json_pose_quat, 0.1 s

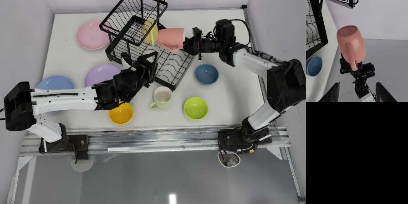R 336 -116 243, 19 96 -23, 26 18 95, 5. L 229 -10 312, 80 -58 -12, 10 -7 99, 55. Camera -240 3 1009, 40 0 -92, -4 -100 -2
{"right": {"position": [0.336, -0.116, 0.243], "rotation": [0.008, -0.160, -0.767, -0.621], "gripper": 0.005}, "left": {"position": [0.229, -0.010, 0.312], "rotation": [0.590, 0.667, 0.343, 0.300], "gripper": 0.055}}

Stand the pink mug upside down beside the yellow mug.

{"right": {"position": [0.332, -0.101, 0.282], "rotation": [-0.017, -0.091, -0.727, -0.681], "gripper": 0.000}, "left": {"position": [0.229, -0.019, 0.332], "rotation": [0.616, 0.643, 0.350, 0.291], "gripper": 0.056}}
